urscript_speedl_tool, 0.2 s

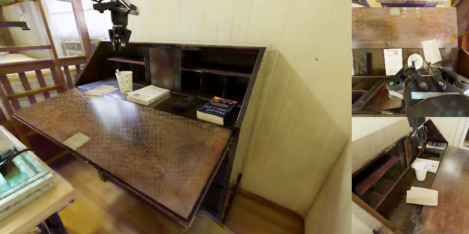R -281 79 887, -12 97 -21, -85 1 53, 37. Camera 307, 0 46 89, 100 0 0

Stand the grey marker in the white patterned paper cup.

speedl(in_tool([0.000, 0.000, 0.000, 0.00, 0.00, 0.00]), a=5)
rq_move(147)
